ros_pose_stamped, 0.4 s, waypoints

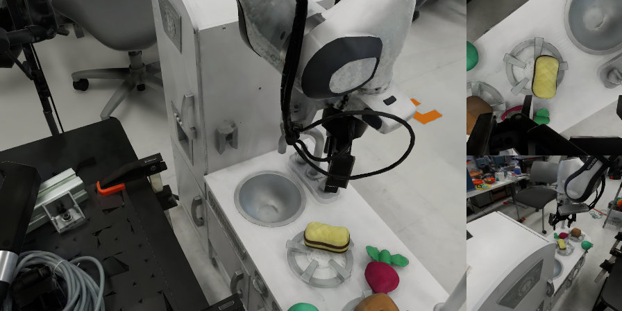R 633 78 208, -2 4 -100, 53 85 2, 87. Camera 268 -319 770, 29 64 -71, 91 -41 0
pose: {position: {x: 0.6332, y: 0.0776, z: 0.2082}, orientation: {x: -0.275, y: -0.961, z: -0.014, w: 0.017}}
gripper: {position: 0.0874}

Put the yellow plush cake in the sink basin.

pose: {position: {x: 0.6497, y: 0.0438, z: 0.1164}, orientation: {x: -0.318, y: -0.948, z: 0.003, w: 0.002}}
